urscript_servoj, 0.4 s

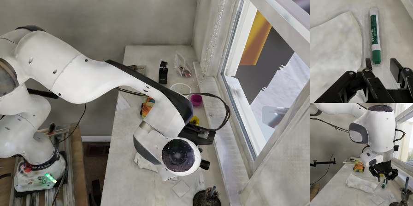R joints -34 9 -3 -115 39 124 73, 548 -272 56, 37 37 -85, 74 -67 3, 36. Camera 300 -603 742, 22 67 -71, 95 -32 0
servoj([-0.5970, 0.1643, -0.0436, -2.0091, 0.6854, 2.1624, 1.2741])
rq_move(151)

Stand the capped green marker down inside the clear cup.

servoj([-0.6064, 0.2040, -0.0391, -1.9507, 0.7290, 2.0920, 1.2546])
